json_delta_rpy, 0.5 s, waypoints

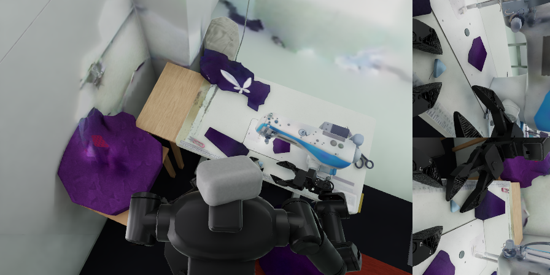R 292 -294 39, 45 78 -44, 87 -50 0, 64. L 323 -227 8, 44 -84 -33, -89 -46 1, 46. Camera -27 57 1345, 34 0 -94, 4 -100 2

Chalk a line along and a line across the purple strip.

{"right": {"position": {"x": 0.1, "y": -0.1, "z": -0.1}, "rotation": {"roll": -0.1, "pitch": 0.0, "yaw": 0.0}}, "left": {"position": {"x": 0.3, "y": 0.1, "z": 0.8}, "rotation": {"roll": 0.8, "pitch": -0.4, "yaw": -0.5}, "grip": 0.02}}
